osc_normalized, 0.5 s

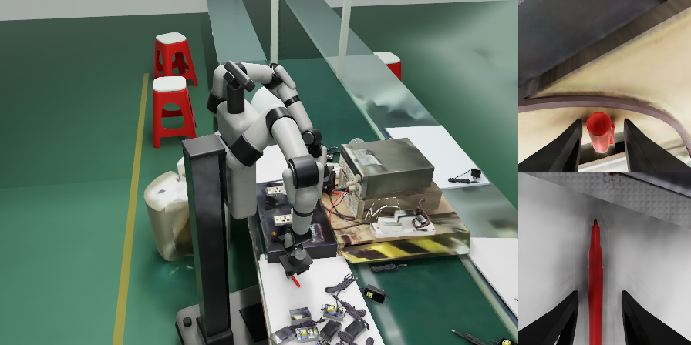R 113 -305 13, 0 21 -98, 100 3 1, 36. L 427 -21 96, 38 -19 -91, 69 71 14, 33. Base. Camera -474 -1368 1277, 33 76 -56, 92 -40 0

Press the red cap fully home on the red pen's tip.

[-0.007, 0.001, 0.001, 0.000, 0.000, 0.000, 1.00, 0.000, -0.003, 0.003, 0.000, 0.000, 0.000, 1.00, 0.000, 0.000, 0.000]
